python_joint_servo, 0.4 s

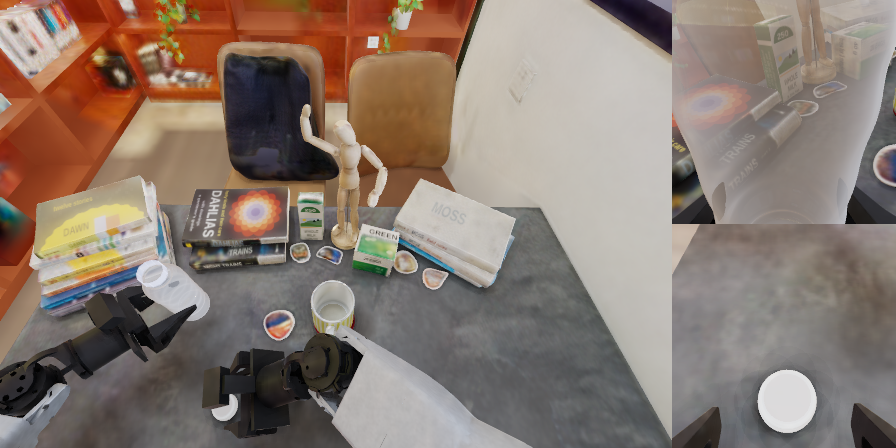R joints -12 -24 57 88 5 -11 48, 348 132 57, -12 78 -61, 99 16 0, 65. L joints -14 30 -8 -85 15 -20 37, 499 231 114, 67 -72 -17, -74 -65 -17, 56. Camera 286 -26 606, 60 -3 -80, -3 -100 1
right.servo_j([-0.218, -0.414, 0.995, 1.537, 0.083, -0.199, 0.840])
right.gripper.move(0.065)
left.servo_j([-0.239, 0.530, -0.145, -1.492, 0.255, -0.353, 0.639])
left.gripper.move(0.056)

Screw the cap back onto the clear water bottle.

right.servo_j([-0.222, -0.371, 1.012, 1.444, 0.095, -0.146, 0.821])
right.gripper.move(0.068)
left.servo_j([-0.237, 0.539, -0.132, -1.405, 0.396, -0.327, 0.754])
left.gripper.move(0.015)
